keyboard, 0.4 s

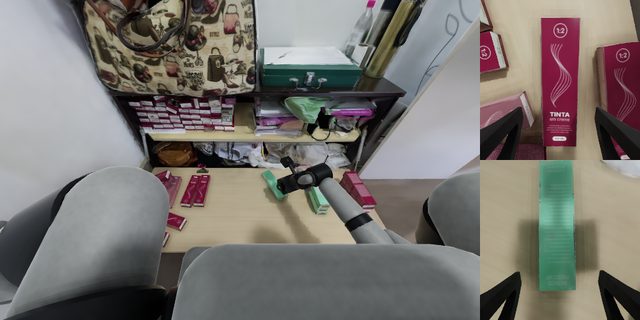R 204 626 449, -22 87 45, 91 2 41, 69. L -336 616 330, 29 95 -11, -32 -2 -95, 65. Base. Camera 718, 0 72 70, 100 0 0

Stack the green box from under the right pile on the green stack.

R> d1 f11 w6 l1 L> z2
